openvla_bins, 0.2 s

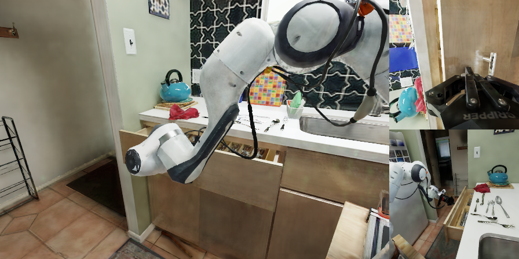R -10 122 804, 47 11 88, -20 98 -1, 0. Camera 298, 0 -94 -34

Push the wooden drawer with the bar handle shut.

139 121 147 128 128 129 0
